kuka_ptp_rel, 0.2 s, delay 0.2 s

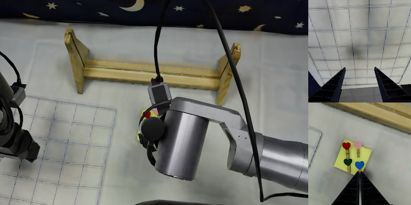R joints -56 -25 66 -99 -36 82 -29, 351 1 45, 32 12 -94, 33 -94 0, 6. L joints -27 71 -34 -113 70 88 54, 263 320 89, -8 1 -100, -11 -99 0, 65. Camera 137 14 876, 33 2 -94, 7 -100 0

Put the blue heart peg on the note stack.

R: PTP_REL {A1 -0.02, A2 0.09, A3 0.10, A4 0.18, A5 0.00, A6 -0.07, A7 0.04}
R: GRIP(2.0)
L: GRIP(65.8)
